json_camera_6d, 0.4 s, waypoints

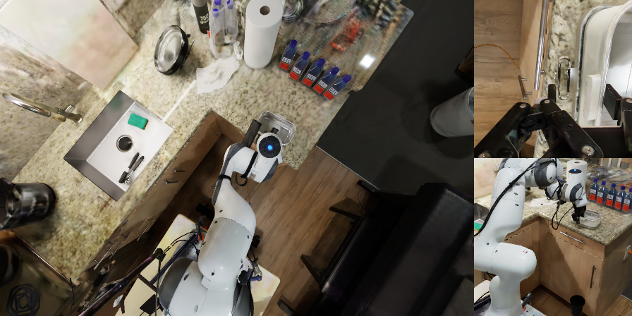R 153 -83 887, 14 -15 98, 45 -87 -20, 50. Camera 1082, -1 -10 -99
{"arm": {"position": [0.153, -0.083, 0.887], "rotation": [-0.881, -0.470, 0.055, 0.452, -0.869, -0.200], "gripper": 0.050}}

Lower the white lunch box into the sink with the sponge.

{"arm": {"position": [0.162, -0.094, 0.895], "rotation": [-0.881, -0.471, 0.056, 0.448, -0.865, -0.226], "gripper": 0.000}}
